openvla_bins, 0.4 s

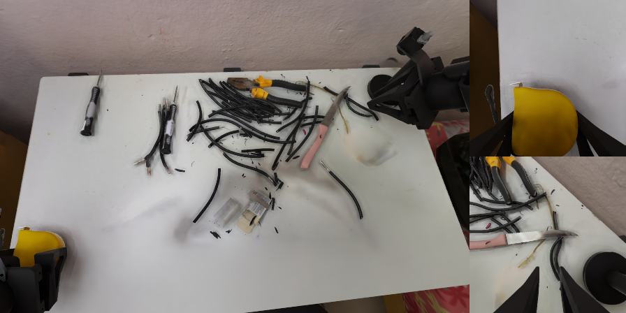R 259 -101 488, -50 -4 86, 62 -72 32, 22. L -280 142 384, -9 -15 98, 100 2 9, 60. Camera 459, 10 -35 -93

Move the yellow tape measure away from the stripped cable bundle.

120 133 148 122 129 122 57 127 131 139 128 128 128 132
